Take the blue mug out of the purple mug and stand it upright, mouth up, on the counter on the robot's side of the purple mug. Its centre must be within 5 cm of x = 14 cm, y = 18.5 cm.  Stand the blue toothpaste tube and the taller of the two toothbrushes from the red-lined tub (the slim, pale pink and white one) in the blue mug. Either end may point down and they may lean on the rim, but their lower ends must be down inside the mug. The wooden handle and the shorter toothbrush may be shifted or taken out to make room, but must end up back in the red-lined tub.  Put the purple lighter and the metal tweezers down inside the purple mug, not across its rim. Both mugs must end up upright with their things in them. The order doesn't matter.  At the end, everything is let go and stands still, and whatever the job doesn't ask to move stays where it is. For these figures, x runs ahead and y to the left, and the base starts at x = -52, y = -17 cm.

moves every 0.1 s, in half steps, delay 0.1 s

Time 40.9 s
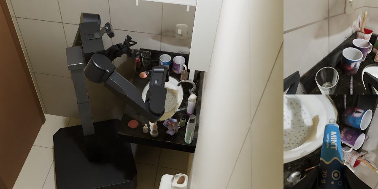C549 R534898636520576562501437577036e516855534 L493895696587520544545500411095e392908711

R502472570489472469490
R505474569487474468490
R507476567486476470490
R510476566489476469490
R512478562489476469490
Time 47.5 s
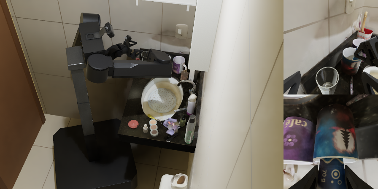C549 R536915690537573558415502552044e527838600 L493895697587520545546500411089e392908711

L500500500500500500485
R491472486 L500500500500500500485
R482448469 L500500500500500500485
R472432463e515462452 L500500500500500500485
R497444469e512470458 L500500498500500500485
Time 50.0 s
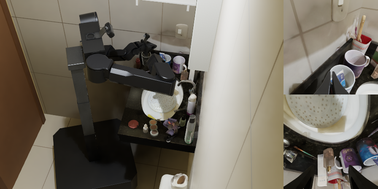C549 R533900635523592531440489579050e528824555 L523892696586526544546498411002e423913706

R530508439492514506500 L555504502
R532516433490514510500 L564506500499498506500
R544522416488520509500 L582498502497498505500
R539512439491516504500 L557496503
R536514443490516506500 L554504504e544494479
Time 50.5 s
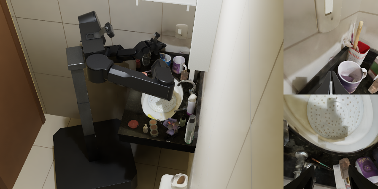C549 R537905621517596522448490585050e526822547 L538891696585528545547498412003e439912704

R537522439490516510500 L563506502499498504500e550492477
R548530423487520511500 L580502502497496505500
R541518440490516506500 L557498503
R540522443488516506500 L556504505
R538532441488516509500 L566508501499498506500
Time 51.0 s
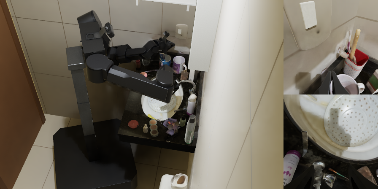C549 R542911611510599513457493590050e525822544 L552890696584530545548499412003e451909700

R547542431485520511500 L582500502499498506500
R539526447488516506500 L557496501
R526532459491512504500 L552506504
R515540469492508506500e499532496 L563510502499498506500
R516550465492510506500e501540496 L582504502499498506500
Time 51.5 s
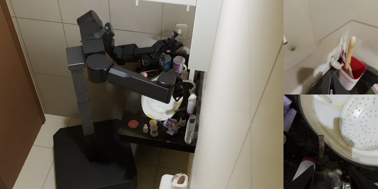C549 R549918601504600504466498594050e525824544 L566890696583532546548500412003e462904697

R511534478497510503500 L557496503
R514516483496506501500 L551512512
R513510489 L560522516499498506500
R511516488498504502500 L576520519501496506500
R504514491 L562512518
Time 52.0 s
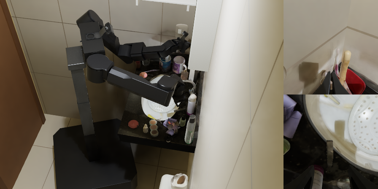C549 R551925597501600501470499595050e525829544 L582890698583532546549500413003e473898694

R502508492 L539524517
Re497512493 L526528520
Re497512493 L529526519
L529510500e526472502
R504498493 L526504483e528472494
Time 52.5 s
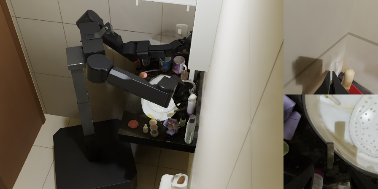C549 R551927597500600500470500595050e525831544 L591893701582533547550500413003e480892693

R504496493 L527502471
R503498495 L526508469
R505498497 L526510467
R503498497 L525508471
R503498497 L501512486497506505500
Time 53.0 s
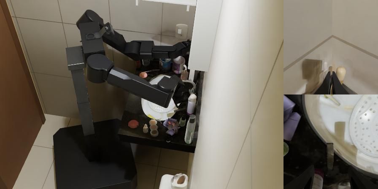C549 R551927597500600500470500595050e525832544 L597893695582533547549501413003e485888690

R503498497 L480516498496510507500
L469512509497510503500e469520544
R503498497 L470510522500506502500e472514549
L479496520504506501500
L484496507500506500500
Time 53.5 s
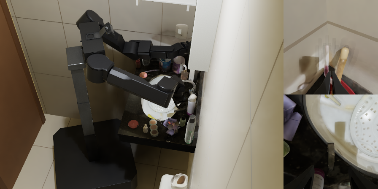C549 R551927597500600500470500595050e525831544 L593897694583539540543501410003e482889694

L483500502498506500500
L482504506498506502500
L481504512
L487500513500502500500
L492500506
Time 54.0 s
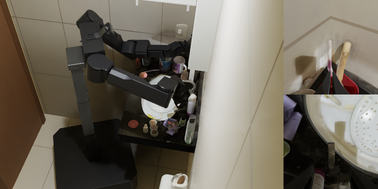C549 R551926597500600500470500596050e525831544 L590898694584540536539501408003e479891697

L496500507
L496500507
L496500507
L496500507
hold
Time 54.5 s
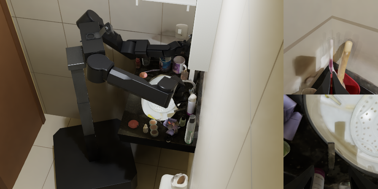C549 R551926597500600500470500596050e525832544 L589898695584540536539501408003e478892698

hold
hold
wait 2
R500530500503498488492 L510504502500500500519
R500558500507498479492 L521506505500500500519
R476556497504500493485 L517510508500498502511
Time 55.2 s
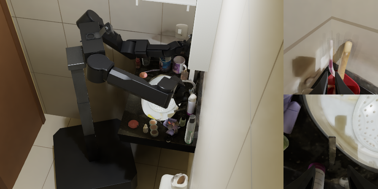C549 R554928597509600502470500595044e525833543 L590898695585539535538500408015e478892699

R474554496503498495489 L521510509
R491544504505496487494 L525508506
R487532503504498493500 L522506503
R478532499502500498500 L525508498
R489520502 L529512498
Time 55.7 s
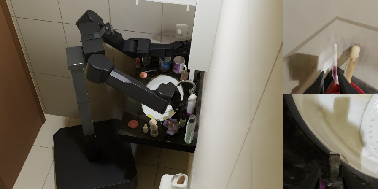C549 R553939596518598505470501595030e523842542 L594900698585539536539501408021e480889699

R489516504502498498500 L530514503
R489512502 L518510500
R487508503 L515510497
R489506502 L517508496
R491506504 L519508496
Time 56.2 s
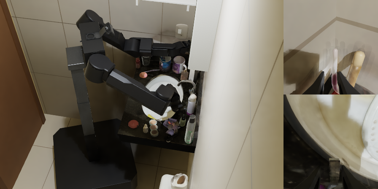C549 R552941596520598506470501595030e523844541 L598902700584539536539501408021e483886698

R491506502 L519506496
R489506504 L517508496
R491504502 L517510496
R495502503 L512506494e515480495
L508504494e513484497
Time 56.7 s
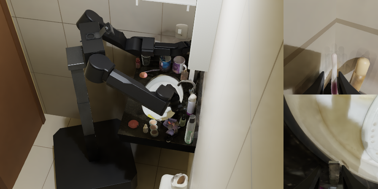C549 R552942596519598506470500595030e523844541 L601903701584540536539500408021e486884697

L505498495
L504498499
hold
hold
hold
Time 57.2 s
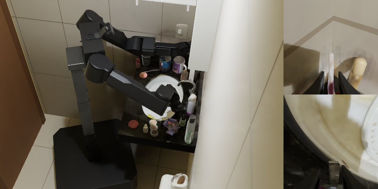C549 R552942596519598506470500595030e523844541 L601904700584540536539500408021e487883697

hold
hold
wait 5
R498502502
R497504503
R498504502
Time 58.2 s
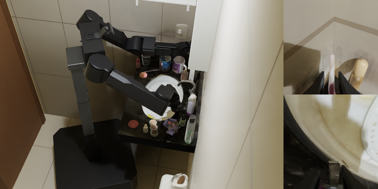C549 R552942596520598506470500595030e523844541 L602904700584541536539500408021e487882696

R498504502
R498504502
R498504502
R498504502
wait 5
R498504502
hold
hold
R498502502500500500492 L500500500500498498492
R498502502500500500492 L500500500500498500492
R497502503500498500485 L498502500500500502489
R497502503500498500487 L499500504500500500492
R497502505500498502489 L499498506500500498493
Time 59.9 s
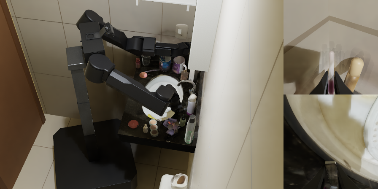C549 R552942595521598505471501596016e522844541 L602904699584541536539500408009e487882696

R495502505500498502491 L499498506500500500494
R497502505500498500495 L499500506500498500495
R497502505500498500495
R481466518507500506495 L500476502515500495492
R470430532512502509490 L500456502530500493492
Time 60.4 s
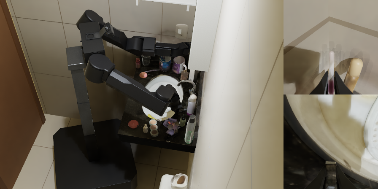C549 R551942596520598505471501596014e522844541 L602903699584539537540502408009e488882696

R460408561524506514490 L497438493535502489492
R470402567529514515490 L496426499534502487492
R480410571529518515490 L491404502530498486492
R482418570527518516490 L489388504525492487492
R493432560522518513490 L488384497515490487492
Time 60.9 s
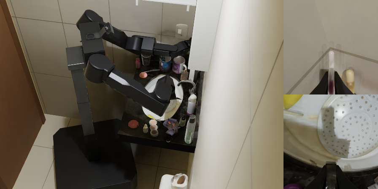C549 R539926611503597524482477596014e521842538 L600889700585523548543525413009e488881698

R496448552518516512490 L486392497509488488492
R491458549515512514490 L484410496507488489492
R498470536511506507490 L490446500504494493492
R507468534511510507490 L479448501503492495492
R502466537511514513490 L461444510503484495492
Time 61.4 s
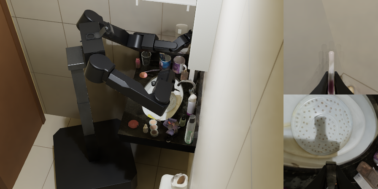C549 R536917622496593537496463593014e521845538 L596870699580514558553528420009e491876699

R505462548513516513490 L459428507504484491492
R510462547513518513490 L448446503502484490492
R513464544513518513490 L434470501498482491492
R513466542511518515490 L425494504495482493492
R514476528506510508490 L452508501497492497492
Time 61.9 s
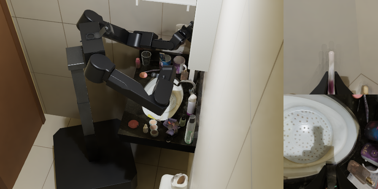C549 R535910631490588547515454588014e521849540 L583859702568510572568525432009e490875702

R515478526507510506490 L455512498499494496492
R513478524508514510490 L438512500499490494492
R511474531509514512490 L433518497499492494492
R511480523506510508490 L431522498499492494492e451566489
R511484517505506505490 L429516498500490492492e444574475
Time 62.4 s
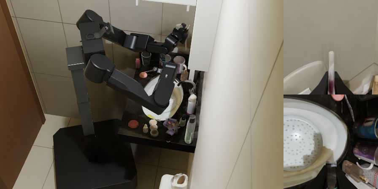C549 R536906638487583554527451583014e521853543 L568862702561506579576523439009e484883704

R509486512503506505490 L423526497492490492492
R508488510 L456514486493498494492
R506490508 L456506488495498493492e458552458
R505492505 L438506494498492491492e445564444
R505492503 L425530487490492491492
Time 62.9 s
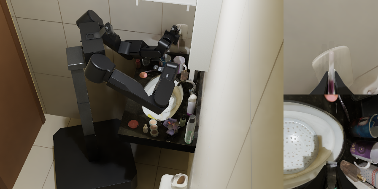C549 R536905639487582556530450581014e521854544 L554864703555501584582520446009e473896699

R505492503 L451518491495494495492
R505492503 L461502501495494493492e466532461
R505490503 L462498497495494493492e466532453
R505492503 L457516490493496496492
R503494503 L468510495497498497492
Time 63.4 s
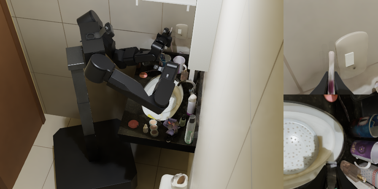C549 R536905640486582556531450581014e521855545 L542868702549501587586516451009e463906689

R504498501 L473500500499496496492
L477500501e479514477
L480504499497498497492e479514475
L479508495495498497492
Re502488498 L481502496
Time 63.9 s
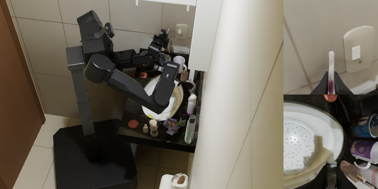C549 R536905640486582556531450581014e521855545 L537870701548500588587515453009e458909686

Re502488498 L480502497497498495492
R503498495 L486500499
R503498495 L492500498
R503498497 L494498499
R503498497 L495498497
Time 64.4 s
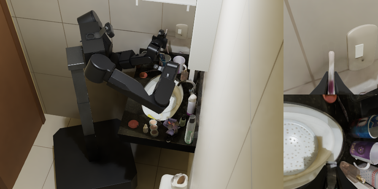C549 R536905640486582556531450581014e522854545 L535870701547500588588514454009e456910685

L495498497
L495498497
L496498499
hold
hold
hold
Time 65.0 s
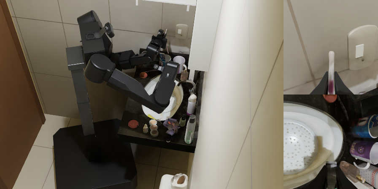C549 R536904640486582556530450581014e522853545 L535870701547500588588513454009e456910685

hold
L502530500
L502560500
L508574500500500508492
L511580498504502511492
L511574505503502507492
L509572506506500510492
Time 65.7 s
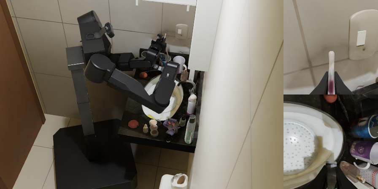C549 R536904640486582556531450581014e522853545 L534880700546500589588508454009e453912684

L506550508504500509492
L507542506504500509492
L505538507503500505492
L506544508503500507492
L505536507505500507492
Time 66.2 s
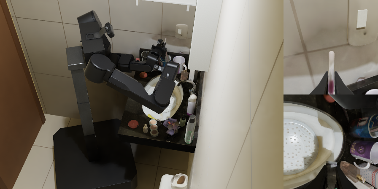C549 R536904640486582556531450581014e522853545 L535890700546500589588509454009e453912686

L505530507505500507492
L504528509503500505492
L504528509503500505492
L506526510505500507492
L504524509503500507492
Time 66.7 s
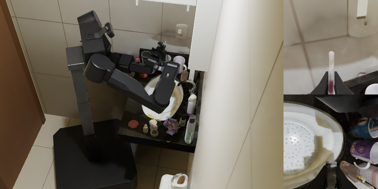C549 R536904640486582556531450581014e522853545 L535895700546500589588510454009e453912687

L504518511
L504512511e494502501
L504510511e494502499
L500514508
L502512502
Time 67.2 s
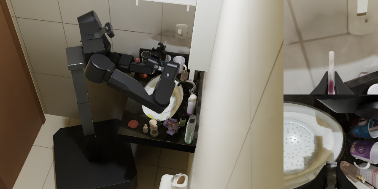C549 R536904640486582556531450581014e522853545 L535896701546499589588511454009e452912687

L502510500
L502508502
L502506500
L502504500
hold
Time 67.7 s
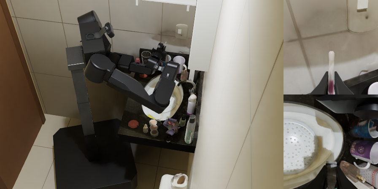C549 R536904640486582556531450581014e522853545 L535897702546500589588512454009e452912687

hold
hold
hold
L500498500500500498528
L500498500500500500528
L500498500502500500523
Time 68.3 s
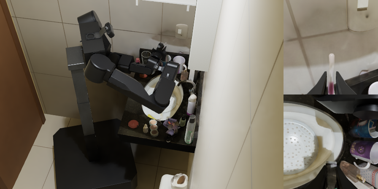C549 R536904640486582556531450581014e522853545 L535898702546500589588512454022e452912687

L500494500500500498505
L485498474
L471500448e467520439
L461512428e457524418
L471506448
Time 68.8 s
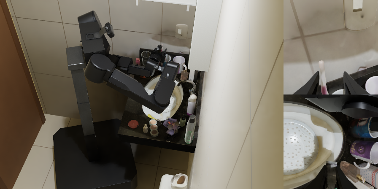C549 R536904640486582556531450581014e522853545 L532898695546499589588514454036e449914682

R502488519506510510490 L464492469492512500500
R506478536511518517490 L446480475489522504500
R511480540511516513490 L439480480490518500500
R495492548512514517490 L437474490490518498500
R493494550512516521490 L436464494488522499500
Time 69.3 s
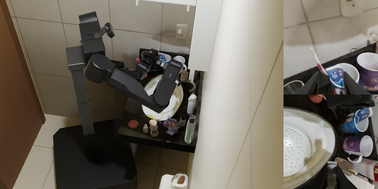C549 R539899644487578562543448574014e522855546 L523900686556510582581514443036e435918677

R500492547512516519490e500526529 L427466498488520497500e434504555
R505490550512520521490e500522529 L426470502488520499500e436500557
R509490549512522521490 L432462503492524500500
R504492544511516517490 L443470506490516498500
R500498543510516519490 L458476505495510497500
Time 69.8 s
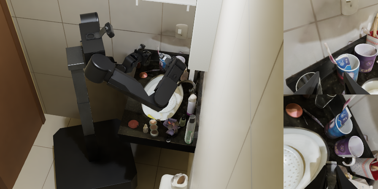C549 R541895653487570571562450560014e521861551 L508895684569519570569511428036e422919687

R503494550513522524490 L469480501494510499500
R507494559517528526490 L475486502496508499500
R505496557515528526490 L485490505e481498502
R506500555515526526490 L496492501e491500494
R507498557515526524490 L493494503
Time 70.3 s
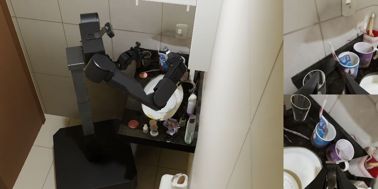C549 R545891663494560580582457538014e520868557 L503893684573520565564511424036e416918690

R506500555515528526490 L495492503
R502502554515526526490 L495492503
R504506552515526524490 L498494502
R506506553517528524490
R502506552517528524490
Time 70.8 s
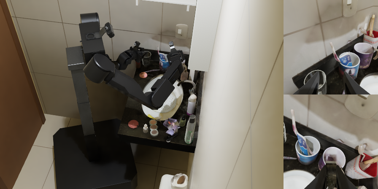C549 R551890674507549587595470509014e517876564 L503892685573520565565510424036e415918690

R500508551515528522490
R493506537511514515490
R490506535511510513490
R503506530511518513490
R496512534509518514490
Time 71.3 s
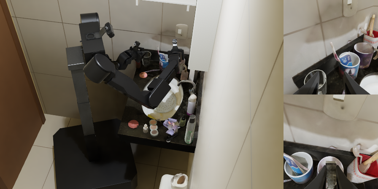C549 R555889681519542589598483487014e512883570 L502892685573520565565509424036e415918690

R487514528506508510490
R490506524506506508490
R499506520506510508490
R494510525508510510490
R492514527507510512490
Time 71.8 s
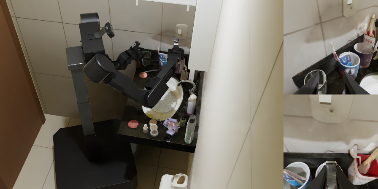C549 R557890684526539588596490476014e510887574 L502892685573520565565509424036e415918690

R494514525506512510490
R493510521504508507490
R486508517503502505490
R489508512
R490506510
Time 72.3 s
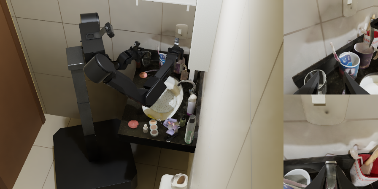C549 R558891687531537587595494469014e507890578 L502892685573520565565509424036e415918690

R489508512
R489508512
R490506510
R495502503
hold
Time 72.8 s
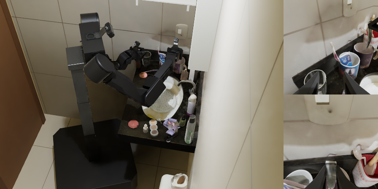C549 R556892688530537588595495469014e506891579 L502892685573520565565509424036e415918690

hold
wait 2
R506516526502500499490
R513532550
R511532542500500502490
R506544518
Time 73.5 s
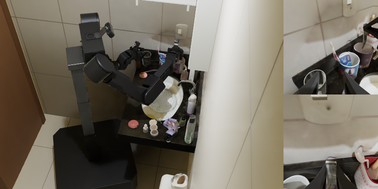C549 R557897693531535588595497468014e506891582 L503892685573520565565509424036e415918690

R513544499
R509554498
R502536499
R500528500
R498528501e507492497
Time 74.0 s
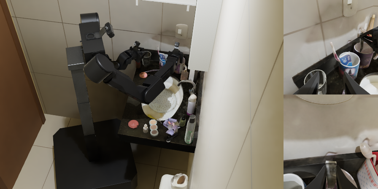C549 R559905694532535588594496467014e506891585 L502892685573520565565509424036e415918690

R498534500e507492497
R501530496
R508520492
R508518492
R506518493
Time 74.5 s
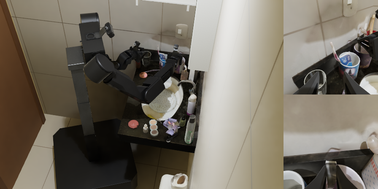C549 R558910695531534589595496468014e506891585 L502892685573520565565509424036e415918690

R506522493
R503522495
R501516494
R501508496
R499504498
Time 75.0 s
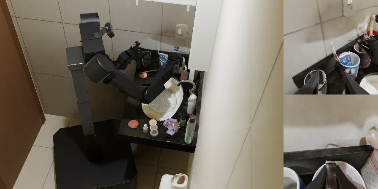C549 R559913695532535588594496468014e506891585 L502892685573520565565509424036e415918690

R499504498
R500504498
R499504498
R501504496
R501502496
R503502497
hold
R502500499500500500514
R502498499500500500512
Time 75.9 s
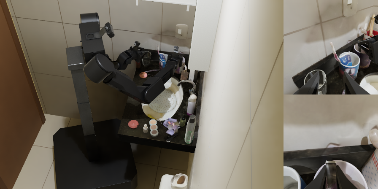C549 R558914695531535588595496468014e506891585 L502892685573520565565509424036e415918690

R502498499500500500510
R502496499
R499454487
R493410476
R496396474490500500500
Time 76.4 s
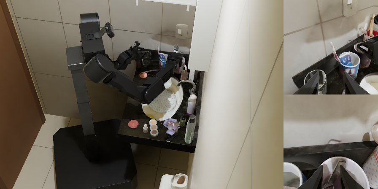C549 R557912694530539587595496469024e506890584 L502892685573520565565509424036e415918690

R499422477476502505500
R501438480472502508500
R505428477470502505500
R509416463472504506500
R507412452472506508500
